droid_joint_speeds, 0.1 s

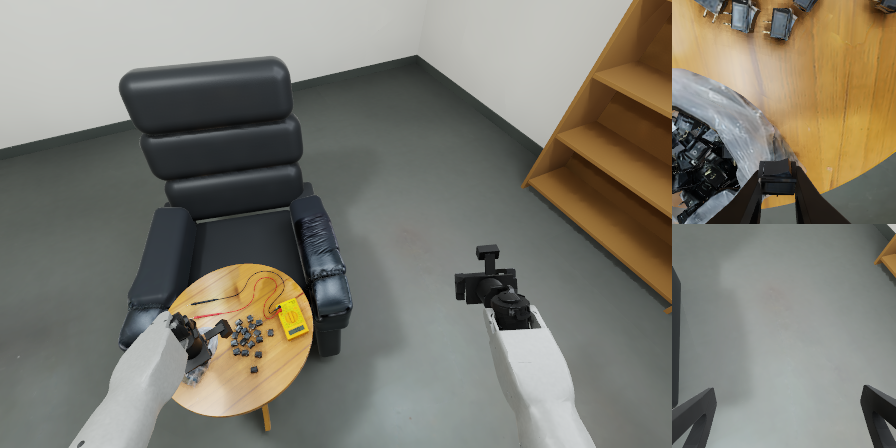R joints 7 -8 -1 97 1 -39 -1, 589 -299 284, 78 -11 -62, 0 -99 17, 89. L joints 0 29 -10 -70 -44 32 64, 443 426 86, 0 0 -100, -81 -59 0, 20. Torso joints -205. Base. Camera 160 60 1022, 63 0 -78, 0 -100 0

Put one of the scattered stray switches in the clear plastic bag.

[0.00, 0.00, 0.00, 0.00, 0.00, 0.00, 0.00, 0.01, 0.12, 0.02, 0.00, 0.08, 0.00, -0.21, 0.00, 0.97, 0.000, 0.000, 0.000, 0.00]
